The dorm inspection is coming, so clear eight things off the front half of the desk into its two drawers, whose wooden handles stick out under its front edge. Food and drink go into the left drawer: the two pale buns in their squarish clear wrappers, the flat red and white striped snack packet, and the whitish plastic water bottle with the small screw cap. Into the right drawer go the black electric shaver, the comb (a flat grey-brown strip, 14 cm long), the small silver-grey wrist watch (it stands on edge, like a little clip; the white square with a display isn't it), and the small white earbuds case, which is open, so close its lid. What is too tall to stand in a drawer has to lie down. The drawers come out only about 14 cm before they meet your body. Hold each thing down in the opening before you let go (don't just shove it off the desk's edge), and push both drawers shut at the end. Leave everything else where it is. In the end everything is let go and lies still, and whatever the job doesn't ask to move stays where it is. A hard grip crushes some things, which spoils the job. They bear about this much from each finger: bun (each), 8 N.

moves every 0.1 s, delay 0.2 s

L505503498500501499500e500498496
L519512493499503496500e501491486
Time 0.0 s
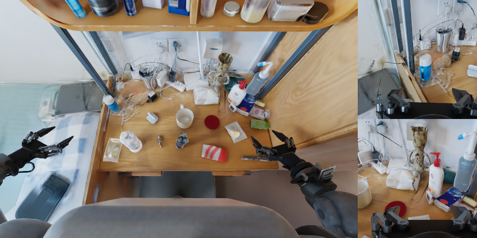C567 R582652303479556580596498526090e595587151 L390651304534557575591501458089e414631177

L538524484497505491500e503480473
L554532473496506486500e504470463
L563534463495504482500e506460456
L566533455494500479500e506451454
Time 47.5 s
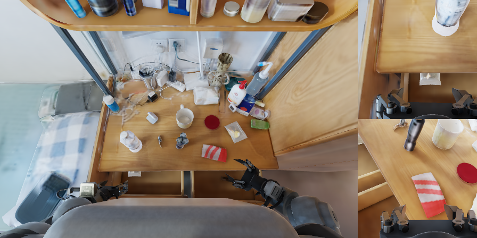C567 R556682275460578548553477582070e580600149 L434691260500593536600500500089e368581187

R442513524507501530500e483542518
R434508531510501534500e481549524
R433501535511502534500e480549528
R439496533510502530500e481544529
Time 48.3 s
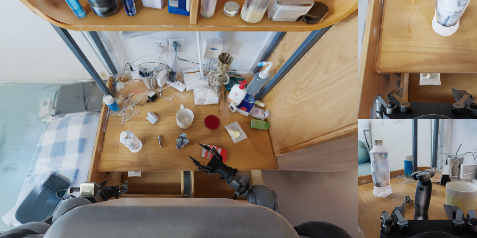C567 R517683294424521561563499578070e570626163 L434691260500593536600500500089e368581187

hold
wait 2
Re514496500
Re528493502
R500501497e537490504
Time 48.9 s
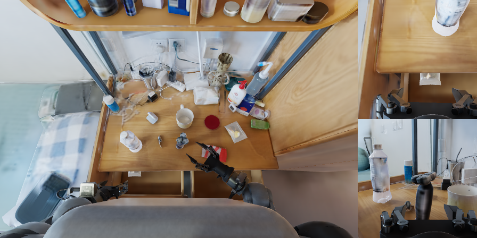C567 R514683295423517562563500578070e570628165 L434691260500593536600500500089e368581187

R500501497e539489506
hold
hold
hold
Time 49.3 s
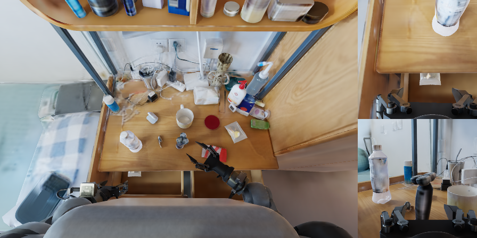C567 R514683295423517561562500578070e579626166 L434691260500593536600500500089e368581187

hold
hold
hold
hold
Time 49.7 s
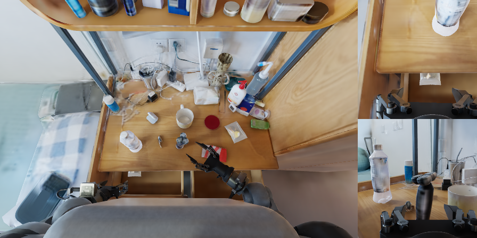C567 R514683295423517561562500578070e582625167 L434691260500593536600500500089e368581187

hold
hold
hold
hold
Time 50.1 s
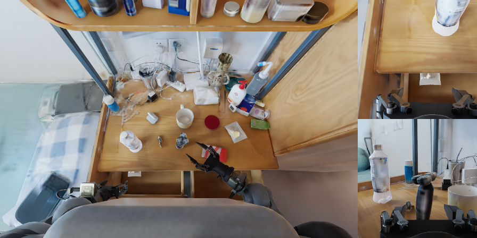C567 R514683295423517562563500578070e582626168 L434691260500593536600500500089e368581187

R489503509
R477505519
R482502516
R483502516
R480506518
R481503516
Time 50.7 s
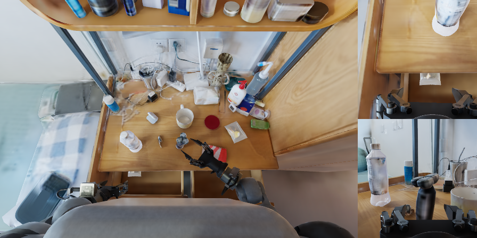C567 R508685300423518561562500578070e579630171 L434691260500593536600500500089e368581187

R487501512
R495502506500501500460e490505502
R498501503500501500460e492503500
R500501501500500500460
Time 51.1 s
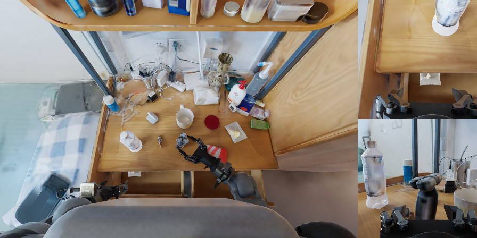C567 R502686305423517562563500578060e576634174 L434691260500593536600500500089e368581187

R500501500500500500460
R500501500500500500464
R501501500500500500464
R501501500500500500464
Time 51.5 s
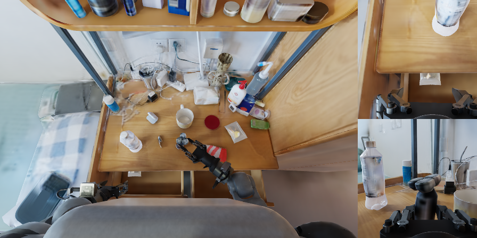C567 R502685305423517562563500578037e575634174 L434691260500593536600500500089e368581187

R502494499
R504486498
R510470492
R515459488
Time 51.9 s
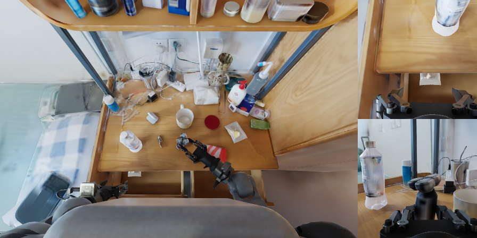C567 R503684304424518562563501578037e576632172 L434691260500593536600500500089e368581187

R518455485
R519455484
R517458484
R516462485
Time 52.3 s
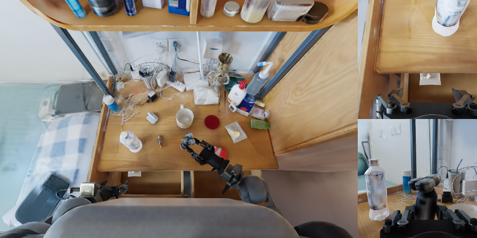C567 R509670300424517562563501577037e580626167 L434691260500593536600500500089e368581187

R508477491
R502492496e508492498
R499498499e506497501
R499497499
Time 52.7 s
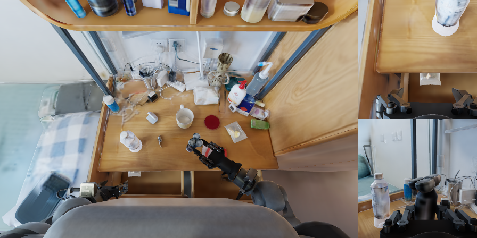C567 R514659296424517562563500577037e584617161 L434691260500593536600500500089e368581187

R499497500
R499497500
R499497500
R499498500
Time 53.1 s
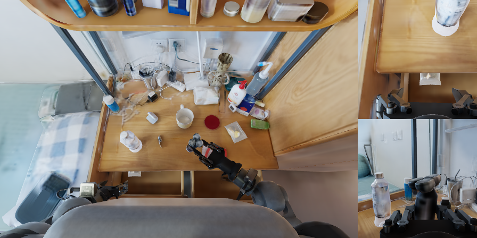C567 R514659296423518562563500578037e585617161 L434691260500593536600500500089e368581187

hold
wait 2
R501504495499497497490e503498500
R506517481499491488490e509493499
R519535463497482475490e516487499
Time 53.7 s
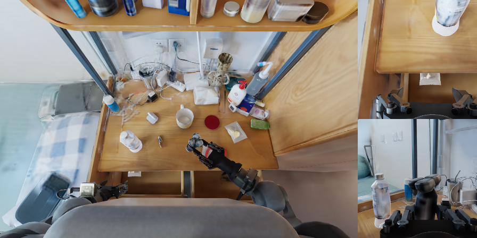C567 R513659295423518561562500579037e587616161 L434691260500593536600500500089e368581187

R539550448494476465490e523481499
R565555442491475459490e527478501
R588551440487477456490e528475502
R603538446486480457490e528476504
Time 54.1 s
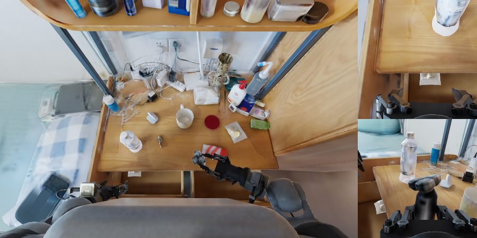C567 R523674278422551537536487592037e592611161 L434691260500593536600500500089e368581187

R603520457487485461490e525478506
R589506470489490469490e520482505
R556498483493495481490e513489504
R525498495498499492490e505495502
